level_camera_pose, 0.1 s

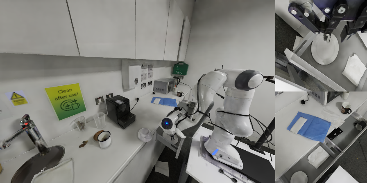R 319 623 540, 41 79 47, 1 -51 86, 30. Camera 605, 0 35 94, 100 0 0
R580656385541579547501449586030

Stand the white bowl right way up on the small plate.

R569659377530560574489425565029
